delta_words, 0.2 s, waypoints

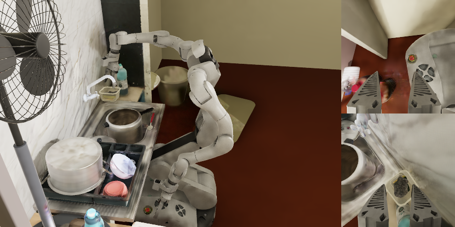R -445 1054 1927, -23 97 -12, -70 -8 71, 93. L -81 1540 1198, -37 92 -9, 17 17 97, 119. Base. Camera 1206, 0 56 83, 100 0 0

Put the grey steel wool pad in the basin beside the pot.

R left 11 down 34 away 17 tipnear 5 cw 2 tipright 5 open 2 L left 1 tipaway 0 B500500500
